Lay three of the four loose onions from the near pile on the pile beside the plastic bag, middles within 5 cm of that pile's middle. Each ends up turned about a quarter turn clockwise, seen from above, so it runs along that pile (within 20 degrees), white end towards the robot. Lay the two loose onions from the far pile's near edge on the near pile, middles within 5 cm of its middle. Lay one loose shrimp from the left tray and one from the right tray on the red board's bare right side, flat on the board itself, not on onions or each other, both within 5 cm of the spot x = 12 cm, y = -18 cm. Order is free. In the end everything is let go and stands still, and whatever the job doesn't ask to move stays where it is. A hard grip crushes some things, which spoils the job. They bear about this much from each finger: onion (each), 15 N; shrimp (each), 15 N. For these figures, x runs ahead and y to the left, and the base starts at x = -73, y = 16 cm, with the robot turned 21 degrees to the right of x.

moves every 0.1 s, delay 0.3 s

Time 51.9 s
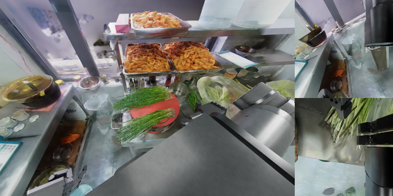C548 R622680362516598488407519532042e593626287 L369679259432536564569503572168e399627182 E468548

R503500499499499499500
R502500500
R502500500
R502500499500499499500
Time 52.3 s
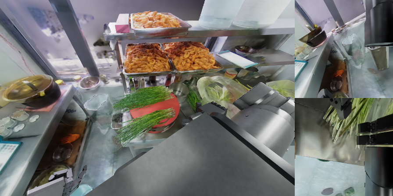C548 R623680361517598488407520530042e593626286 L369679259432536564569503572168e399627182 E468548

R502500499
R503500499
R503500500500499499500
hold
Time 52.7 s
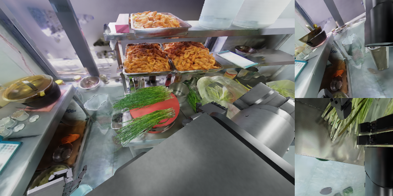C548 R624680361519597488407521529042e594626286 L369679259432536564569503572168e399627182 E468548

R502500499499499499500
R502499499
R502499499500499499500
R502500499
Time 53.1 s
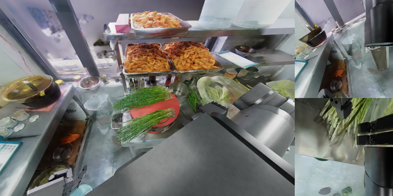C548 R625680361520597488407522528042e595626285 L369679259432536564569503572168e399627182 E468548

R502500499499499499500
hold
hold
hold
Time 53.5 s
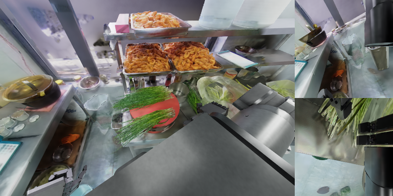C548 R626680361521597487407524527042e596626285 L369679259432536564569503572168e399627182 E468548

hold
R500494500
R500487501
R499475503501497500500
R497465504501495500500
R494456508501488501495
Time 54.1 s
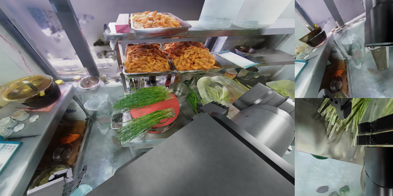C548 R626678361522597487407524526042e597626283 L369679259432536564569503572168e399627182 E468548

R490450513501482501495
R483458512500479501492
R475468512500476503494
R471478510500475503500
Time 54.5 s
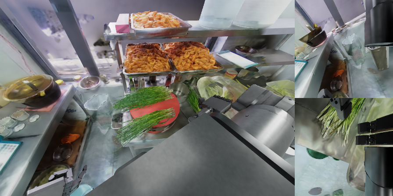C548 R623661364523597491404524513040e605623278 L369679259432536564569503572168e399627182 E468548

R469485509500475502500
R469487509499475502495
R469487509499475502495e540473505
R465488503499475501500e537471508
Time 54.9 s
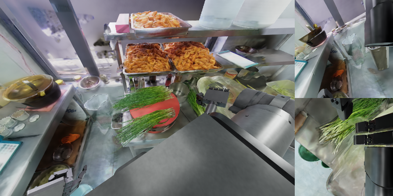C548 R611648370521598499405520477033e619615271 L369679259432536564569503572168e399627182 E468548

R460489498499474501500
R454492490498475501500
R450493484498475499500
R447494483498474500500
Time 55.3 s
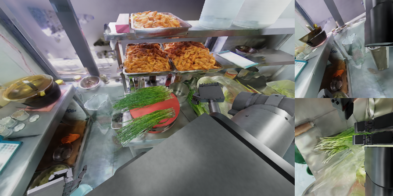C548 R595643372516599505420516442030e634604273 L369679259432536564569503572168e399627182 E468548

R448494482498475500500
R449495482498475500500
R449496482499475501500
R452498483500475501500
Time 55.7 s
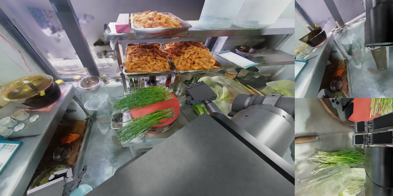C548 R573640365513599507449513415029e642595278 L369679259432536564569503572168e399627182 E468548

R454502483501475500500
R455503483502475500500
R456503483502475501500e496497540
R461503487502478501500
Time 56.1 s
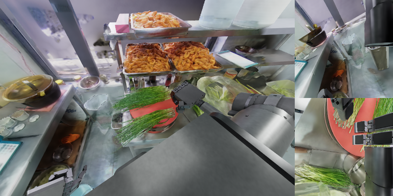C548 R550639357507599510486510402030e645592290 L369679259432536564569503572168e399627182 E468548

R466504489502481500500
R473508491503485500500
R479512495503489500500
R488513497501493500500
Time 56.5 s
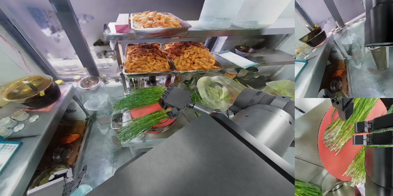C548 R531640349501599512521512403030e643591305 L369679259432536564569503572168e399627182 E468548

R495511499500497500500
R498506501
R499501500
hold
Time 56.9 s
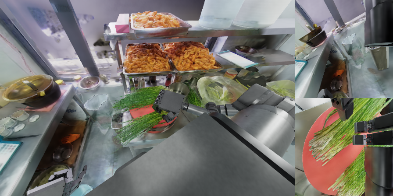C548 R524646346499599514535513407030e639593313 L369679259432536564569503572168e399627182 E468548

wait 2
R500504500
R501507500
R501510501
R500512501
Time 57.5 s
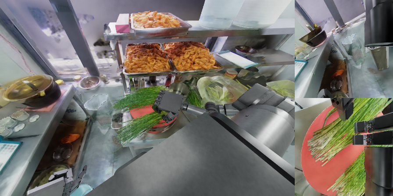C548 R524647346500599514535513407030e638593314 L369679259432536564569503572168e399627182 E468548

R500510501
R500508500
R500505500
R501503500
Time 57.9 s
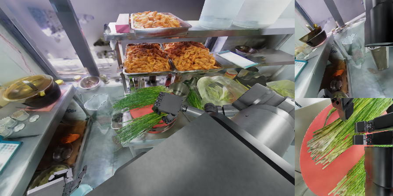C548 R524651346500599514535513407030e638594314 L369679259432536564569503572168e399627182 E468548

R501502500501500501495
R500501500501500500495
R500502500500500499490
R500502500500500500491
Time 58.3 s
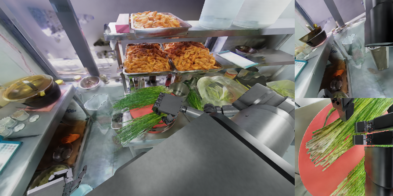C548 R523652346498599514535514407028e637595315 L369679259432536564569503572168e399627182 E468548

R500503500500500500494
R500503500500500500495
hold
hold
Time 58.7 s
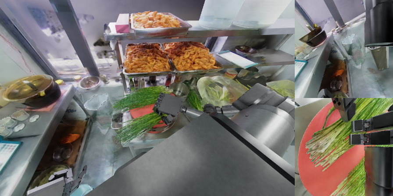C548 R524653346499599515535514407017e637595314 L369679259432536564569503572168e399627182 E468548

R500497500
R500494501
R502487502
R503483502
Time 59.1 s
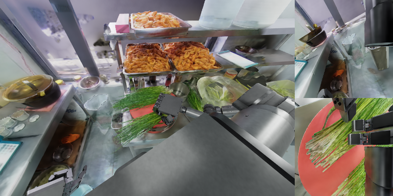C548 R524653346499599514535514407013e637595315 L369679259432536564569503572168e399627182 E468548

R504484504
R505486504
R504493503
R501499501
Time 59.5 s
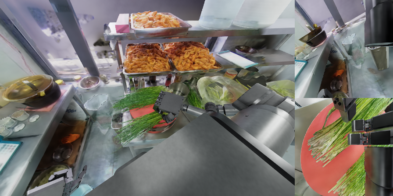C548 R525648347499599514535514407013e638592315 L369679259432536564569503572168e399627182 E468548

hold
hold
R506499502500503500500
R513498504500507500500
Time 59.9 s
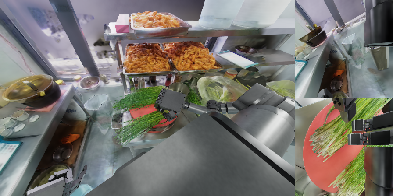C548 R526646348499599515535514407013e640590315 L369679259432536564569503572168e399627182 E468548

R524496505499512499500
R532495507498516499500
R542494509497521500500
R549493512497525499500
R551494511497526499500
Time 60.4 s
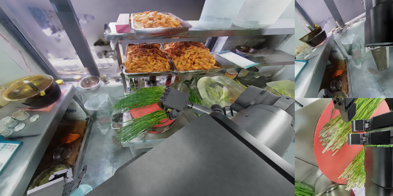C548 R534644351503599515522514404013e644588308 L369679259432536564569503572168e399627182 E468548

R551493511497526500500
R553498511498526499500
R553501512500527499500
R553505512500527500500
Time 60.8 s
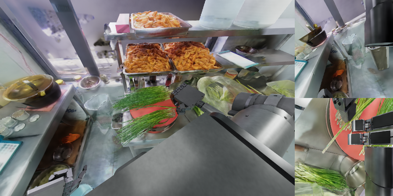C548 R554640357508599511485512402013e648586294 L369679259432536564569503572168e399627182 E468548

R553508512501526500500e492512480
R553509512502526499500e489516485
R552508513502526499500
R549510511502526499500
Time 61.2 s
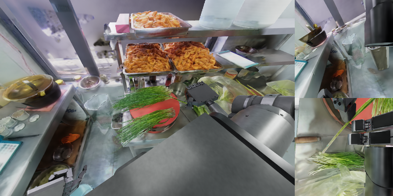C548 R578639363512599507447513416013e646589281 L369679259432536564569503572168e399627182 E468548

R546511509502526498500
R542513507502526497500
R538515505502525496500
R535522505501524496500
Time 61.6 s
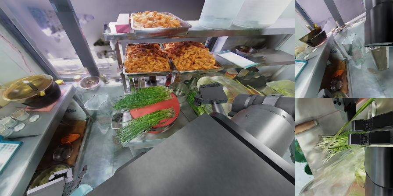C548 R601643369518598505419517444013e639599276 L369679259432536564569503572168e399627182 E468548

R534527506501524496500
R522535505501515498500
R511542504501507500500
R507537501500504499500
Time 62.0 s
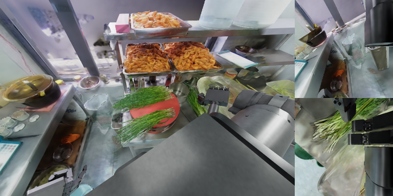C548 R619651372526597499405525479013e626612278 L369679259432536564569503572168e399627182 E468548

R503530501
R502525501
R502521500499501500500
R501517499
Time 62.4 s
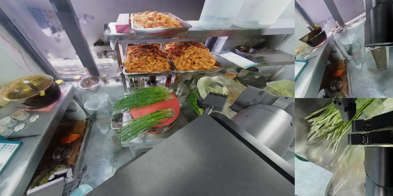C548 R625667373526596497404526491013e618618282 L369679259432536564569503572168e399627182 E468548

R500514499
R500508500
R499502500
hold
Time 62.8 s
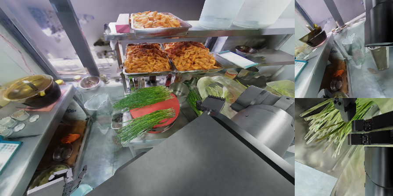C548 R626675374527596496404526493013e615620284 L369679259432536564569503572168e399627182 E468548

hold
hold
R500500500500500500509
R500499500500500500509
R500497499500500500506
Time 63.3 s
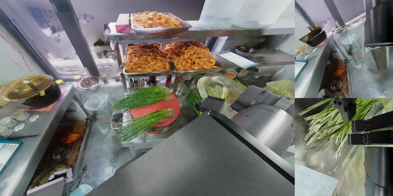C548 R626676374526596496404526493013e615620284 L369679259432536564569503572168e399627182 E468548

R500495499
R498490500
R497486500
R495476499
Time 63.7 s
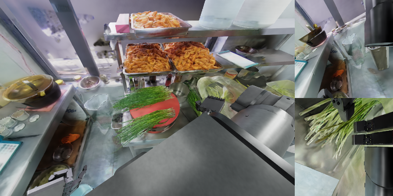C548 R625676373526596496404526492026e615620284 L369679259432536564569503572168e399627182 E468548

R493466498
R490456499
R488449500500499500500
R485447508500495501500
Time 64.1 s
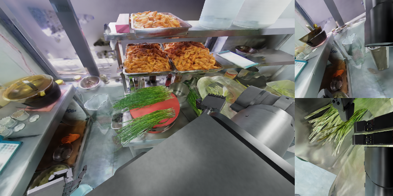C548 R623667373527596495404526492026e617619283 L369679259432536564569503572168e399627182 E468548

R483447515500492501500
R483447518500491501505
R483448519500491501505
R483448519500491501500
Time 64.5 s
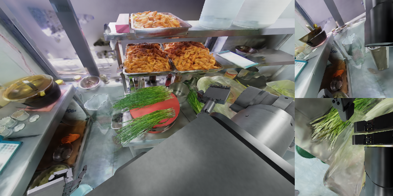C548 R618645375528596496405527488026e619618283 L369679259432536564569503572168e399627182 E468548

R482447520501491501500
R481447520501490501504e493499543
R482447519500490501500e489496549
R482446520500491501500
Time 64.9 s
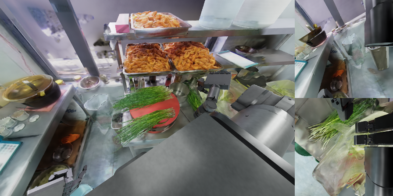C548 R611623382528596498407526474032e618618294 L369679259432536564569503572168e399627182 E468548

R481446520501491502500
R483447524501491501505
R484449528501491501505e496462557
R490466540501495501500e512464537
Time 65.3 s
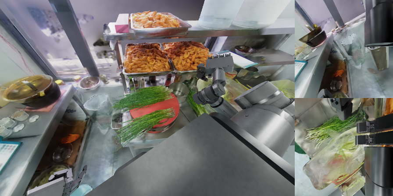C548 R603601391528596500412525460036e613615315 L369679259432536564569503572168e399627182 E468548

R500483551501499499500
R502497548
R501502543e506489507
R500506534e506490505
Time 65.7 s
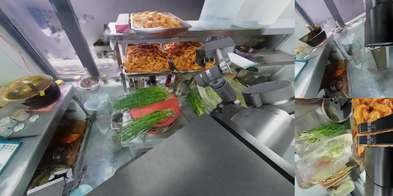C548 R596584406527596503417525451042e610603334 L369679259432536564569503572168e399627182 E468548

R502506527
R500505519
R499504512
R500503506
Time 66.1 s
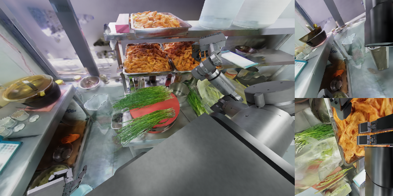C548 R597585423527596503416525451042e611599338 L369679259432536564569503572168e399627182 E468548

hold
hold
hold
R499503503
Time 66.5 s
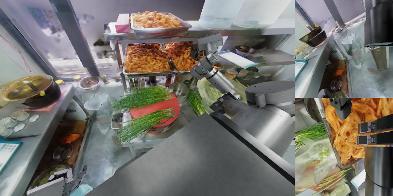C548 R597587428527596503416525451042e611598339 L369679259432536564569503572168e399627182 E468548

R498507506
R498511509500499500500
R499514511
R500512506
R500509502
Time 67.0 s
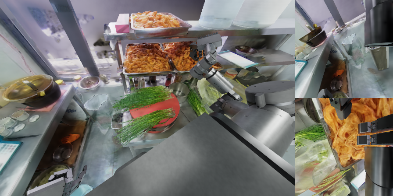C548 R596588430527596503416525451042e610599338 L369679259432536564569503572168e399627182 E468548

R500506501
R500504500
R500502500500500501495
R500501500500500501495
